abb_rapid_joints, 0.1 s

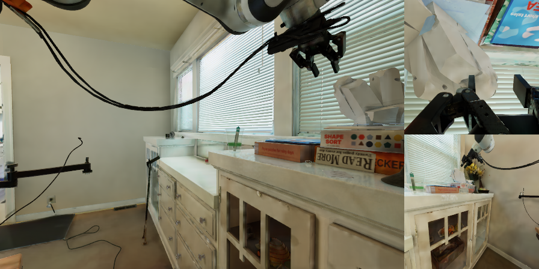R joints -16 23 -1 -77 15 147 -20, 826 -220 279, 73 -5 -68, 8 100 1, 50. Camera 187 -447 114, 62 78 -3, 78 -62 -1
MoveAbsJ [-15.6,23.4,-0.7,-76.7,15.1,147.1,-19.5], vmax, fine, tool0;
g_MoveTo 50.2;

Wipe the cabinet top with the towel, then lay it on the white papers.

MoveAbsJ [-15.2,23.0,-0.6,-77.5,14.0,146.3,-19.7], vmax, fine, tool0;
g_MoveTo 50.0;
